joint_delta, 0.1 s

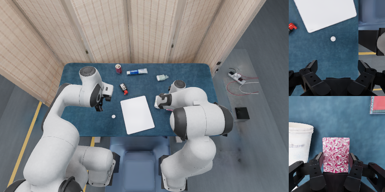R joints 15 10 -11 -148 5 158 -39, 443 -225 63, 0 0 -100, -11 -99 0, 52. L joints -1 -40 -1 -154 0 113 44, 323 242 297, -4 2 -100, -100 2 4, 85. Camera -42 -28 1174, 44 1 -90, 6 -100 2

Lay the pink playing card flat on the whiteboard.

R507458498496476463526483
